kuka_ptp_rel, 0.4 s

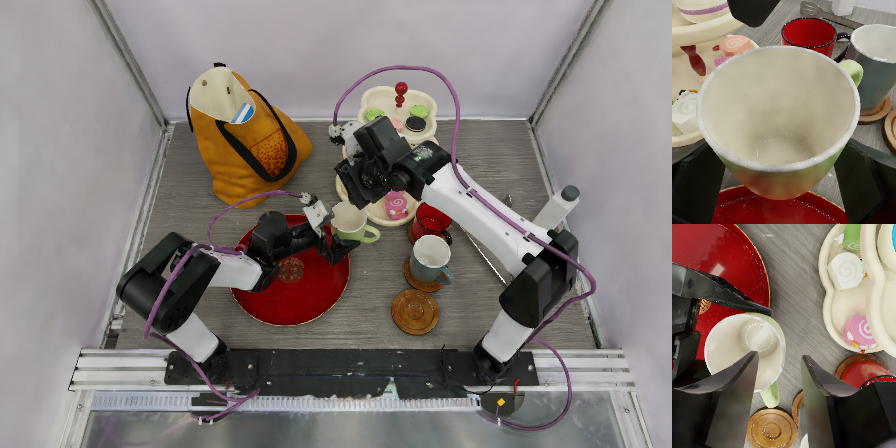R joints 41 97 97 -50 0 0, 318 -21 235, 47 43 -77, 67 -74 0, 34. L joints -35 93 27 61 28 3, 288 3 139, 44 -90 -7, -90 -44 0, 80. Camera -176 13 961, 50 2 -87, 1 -100 -2

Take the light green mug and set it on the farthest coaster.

R: PTP_REL {A1 -0.24, A2 -0.66, A3 -8.06, A4 8.12, A5 -0.17, A6 -0.17}
R: GRIP(35.4)
L: PTP_REL {A1 -0.01, A2 -0.35, A3 -0.12, A4 0.27, A5 0.07, A6 -0.02}
L: GRIP(53.4)
